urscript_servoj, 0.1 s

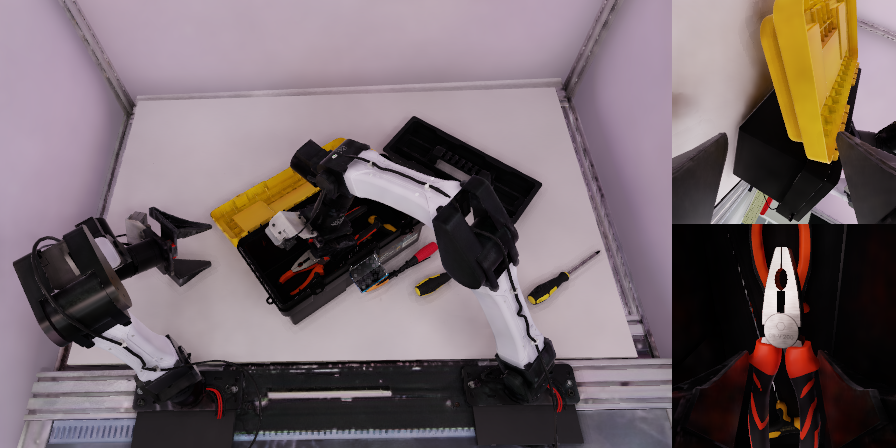R joints 47 124 104 -64 -27 -76, 263 49 80, -26 38 -89, 81 58 1, 59. L joints 33 93 35 -16 62 -31, 277 297 74, 60 -67 -43, 44 -17 88, 88. Camera -199 -9 956, 51 3 -86, -1 -100 -4
servoj([0.8282, 2.1557, 1.8212, -1.1131, -0.4709, -1.3307]) # right
rq_move(86) # right
servoj([0.5821, 1.6243, 0.6190, -0.2791, 1.0858, -0.5358]) # left
rq_move(3) # left

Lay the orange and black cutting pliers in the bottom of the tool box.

servoj([0.8272, 2.1488, 1.7987, -1.1111, -0.4524, -1.3240]) # right
rq_move(202) # right
rq_move(1) # left
